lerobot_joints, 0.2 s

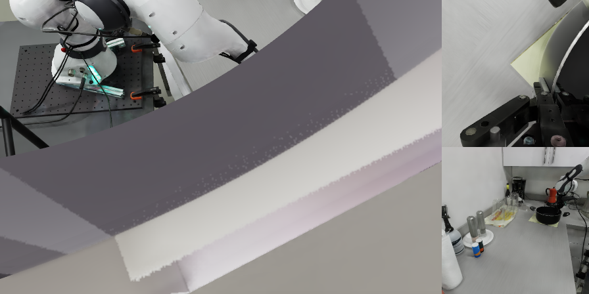R joints -40 45 2 -92 -2 137 -8, 547 -424 85, 0 1 -100, 49 87 1, 4. Camera 366 -777 1100, 4 38 -92, 100 -9 0
{"j1.pos": -39.7, "j2.pos": 44.9, "j3.pos": 1.8, "j4.pos": -91.6, "j5.pos": -1.9, "j6.pos": 136.9, "j7.pos": -7.5, "grip.pos": 5}

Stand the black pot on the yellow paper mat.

{"j1.pos": -39.4, "j2.pos": 45.8, "j3.pos": 1.4, "j4.pos": -90.7, "j5.pos": -1.9, "j6.pos": 137.2, "j7.pos": -8.2, "grip.pos": 0}
